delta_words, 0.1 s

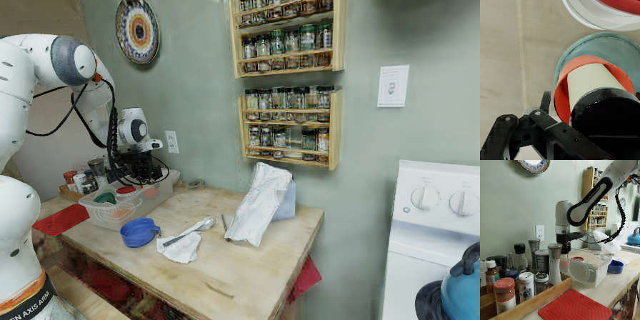R -440 448 1001, 0 100 -1, -91 0 41, 83. Camera 502, -3 34 94, 100 9 0

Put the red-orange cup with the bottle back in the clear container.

R up 39 near 1 tipaway 0 close 1
